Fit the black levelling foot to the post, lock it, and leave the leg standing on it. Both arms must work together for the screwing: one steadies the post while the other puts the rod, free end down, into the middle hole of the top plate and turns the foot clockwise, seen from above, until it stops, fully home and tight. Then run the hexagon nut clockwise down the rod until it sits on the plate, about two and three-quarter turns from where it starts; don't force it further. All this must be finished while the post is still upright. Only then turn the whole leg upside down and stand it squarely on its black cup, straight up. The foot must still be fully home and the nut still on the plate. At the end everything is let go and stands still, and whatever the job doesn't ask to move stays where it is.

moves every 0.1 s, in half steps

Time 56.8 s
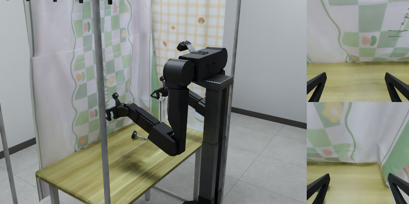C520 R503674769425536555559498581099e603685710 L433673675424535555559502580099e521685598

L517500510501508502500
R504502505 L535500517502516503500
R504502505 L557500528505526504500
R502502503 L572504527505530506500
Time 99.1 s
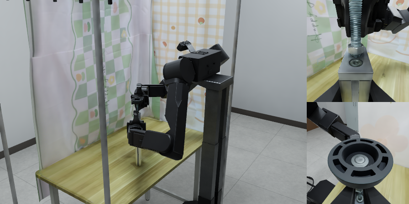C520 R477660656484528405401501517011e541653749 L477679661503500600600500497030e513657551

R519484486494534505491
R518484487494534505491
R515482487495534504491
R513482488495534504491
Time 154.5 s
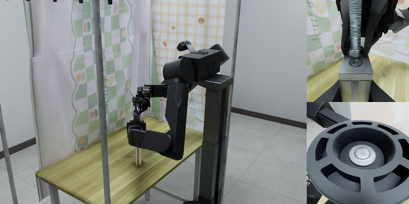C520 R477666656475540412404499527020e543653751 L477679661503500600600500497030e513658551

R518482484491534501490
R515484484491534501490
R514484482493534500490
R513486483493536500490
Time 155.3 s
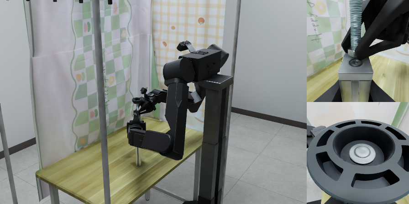C520 R476666657433540438432499573020e560672739 L477679661503500600600500497030e513658551

R504494485492538499490
R504498485493536497490
R502502486493538497490
R499504488495538496490
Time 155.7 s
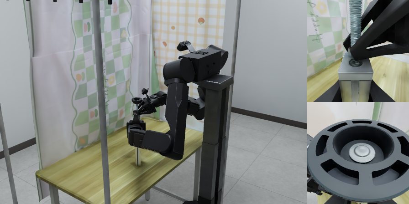C520 R475666657416540463460500591020e567680723 L477679661502500600600500498030e513658551

R499510486496538495490
R497508490498538497490
R497512490496538495490
R497504492497534500525
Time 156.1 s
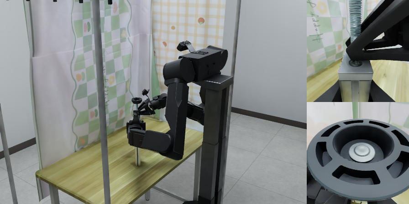C520 R474666658409539489488500599023e569685708 L476679661502500600600500498030e513658551

R498496497498528501525 L503502500
R500490500500504503519 L503500500
R504490499500484503500
R505494506501470502500e482484587
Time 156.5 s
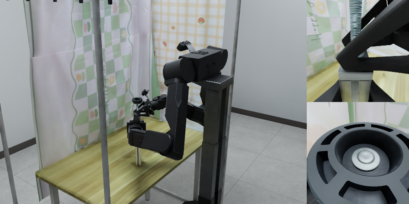C520 R474666658409539489488500599043e569684706 L477679661503500600600500497030e513658551

R500488510502464503500e472476607
R495490511505462504500
R501498502502460499500
R499500508503462500500
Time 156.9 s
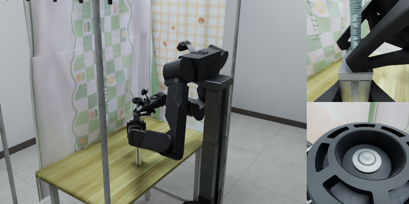C520 R474666656415539466462499593043e564680722 L477679661503500600600500497030e513658551

R496500515503464500500
R495506516503464498500
R490506517503464498500
R485508521503466498500
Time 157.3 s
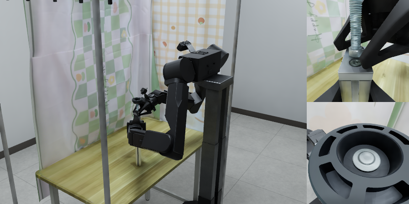C520 R475666656431539439434499575043e559671738 L477679661503500600600500497030e513658551

R487510519502466496500
R489510518502466496500
R487512519504468495500e465456537
R487512519504468495500e462456530
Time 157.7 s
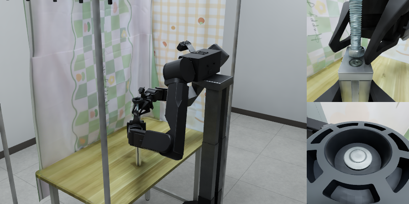C520 R475666656451539422415499553043e552662747 L477679661503500600600500497030e513658551

R486512518501466494500
R485512516501466494500
R482512516501468494500
R489512505501466494500
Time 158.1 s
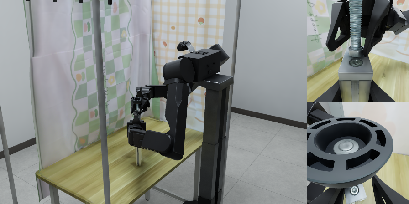C520 R474666658474539412404500528043e543653751 L477679661503500600600500497030e513658551

R489512505503464493500
R492508503501464494500
R493506500500464497500
R499504496500474497500
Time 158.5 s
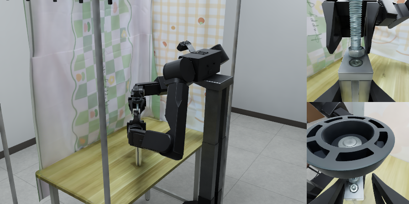C520 R475666658499538408400501501043e532644749 L477679661503500600600500497030e513658551

R500502493502486499500
R510498493500488500500
R513498491501486502500
R509494489501486502500
